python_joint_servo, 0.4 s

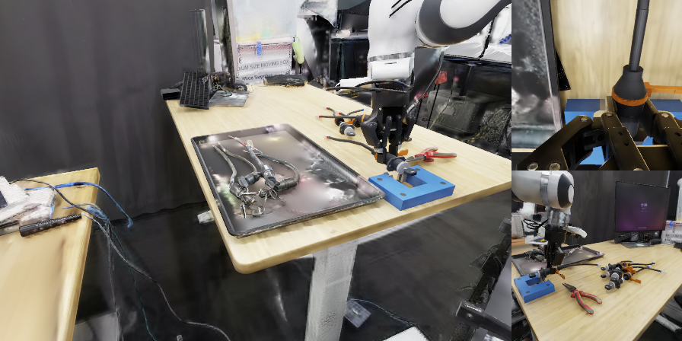R joints -86 54 76 -131 -57 114 -133, 447 -73 52, -19 9 -98, -36 -93 -1, 29. Camera 206 534 346, 66 -58 -48, -67 -74 -3
arm.servo_j([-1.507, 0.943, 1.331, -2.281, -0.986, 1.996, -2.323])
arm.gripper.move(0.029)

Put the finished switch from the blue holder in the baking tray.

arm.servo_j([-1.597, 0.838, 1.504, -2.228, -0.786, 1.893, -2.288])
arm.gripper.move(0.000)
